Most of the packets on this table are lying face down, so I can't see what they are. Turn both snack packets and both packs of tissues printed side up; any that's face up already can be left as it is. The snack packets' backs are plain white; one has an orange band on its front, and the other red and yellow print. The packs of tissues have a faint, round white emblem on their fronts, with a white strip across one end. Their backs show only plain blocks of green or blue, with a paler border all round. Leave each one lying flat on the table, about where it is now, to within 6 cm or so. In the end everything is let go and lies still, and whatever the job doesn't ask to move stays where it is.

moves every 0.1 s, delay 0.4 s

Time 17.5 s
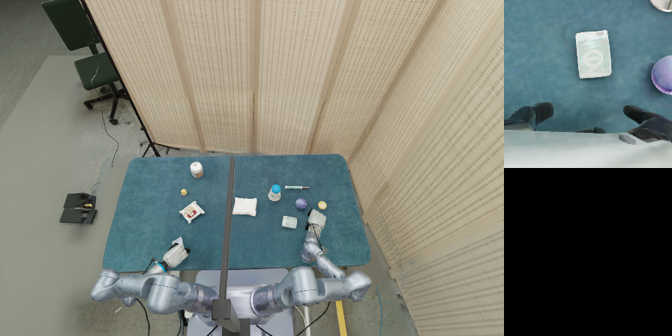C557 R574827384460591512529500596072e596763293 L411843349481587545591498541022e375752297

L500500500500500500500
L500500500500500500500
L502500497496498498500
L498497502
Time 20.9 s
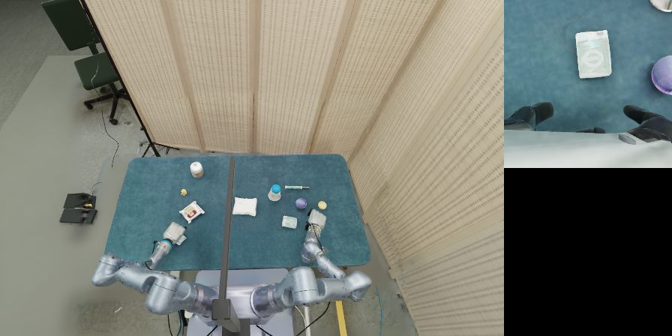C557 R574827384460591512529500596073e596763293 L404848369484598507558504581072e376746308

L500500500500500500472
L500500500500500500487
L500500500500500500487
L500500500500500500487
hold
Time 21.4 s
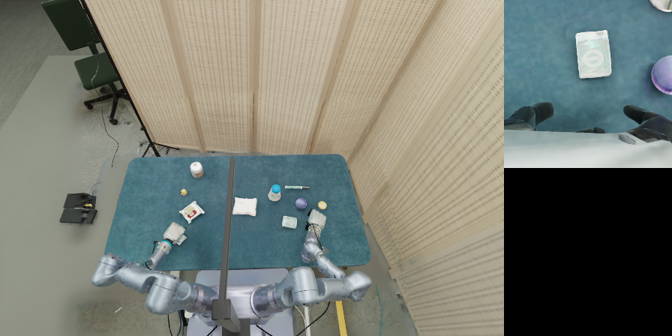C557 R574827384460591512529500596073e596763293 L405848369484599507558504581044e376746307

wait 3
L503494488
L505490479
L502492482
L501496486
L502499486
L502501485
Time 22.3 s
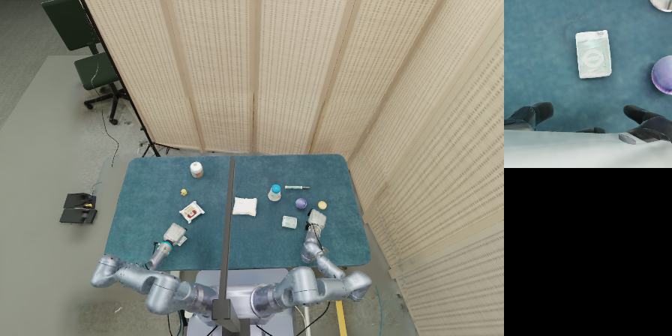C557 R574827384460591512529500596073e596763293 L406846366485599507558503581044e375746306

L503501488
L502500491
L502500493
L501500495
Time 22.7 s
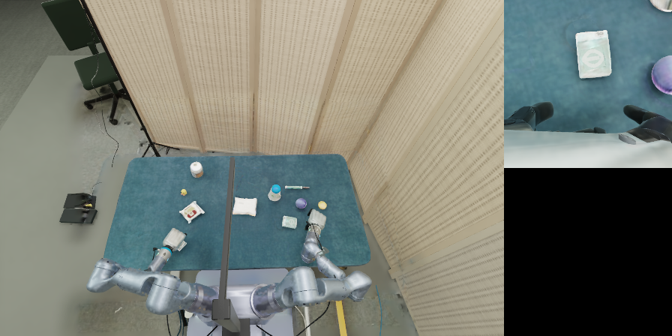C557 R574827384460591512529500596073e596763293 L407845359484599507558504582044e374745303

L501503498
L501506500
L500505500
L500503500
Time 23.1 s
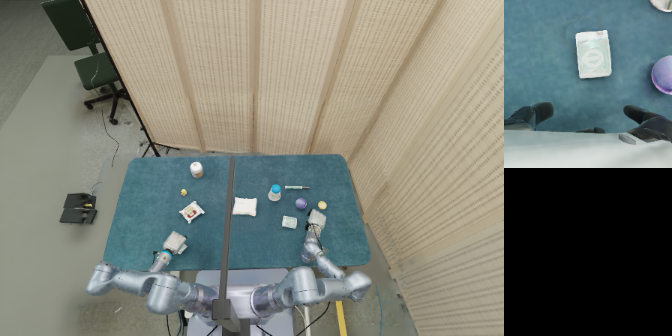C557 R574827384460591512529500596073e596763293 L408845356485599507558504582045e374746301

L500503500
hold
hold
hold
